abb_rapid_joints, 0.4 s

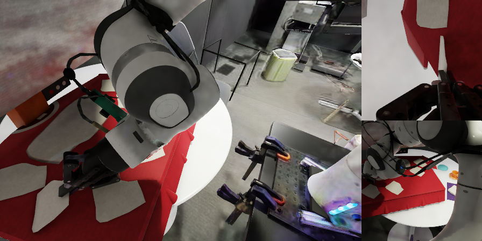R joints -1 31 37 -112 143 170 101, 572 395 164, 50 64 -58, -36 -45 -81, 2. Camera 327 446 526, 29 -67 -69, -87 -48 10
MoveAbsJ [-1.3,30.6,36.7,-112.1,143.0,170.0,101.0], vmax, fine, tool0;
g_MoveTo 1.6;

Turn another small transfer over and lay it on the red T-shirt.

MoveAbsJ [-0.6,30.9,35.5,-112.8,144.0,168.2,99.8], vmax, fine, tool0;
g_MoveTo 29.3;
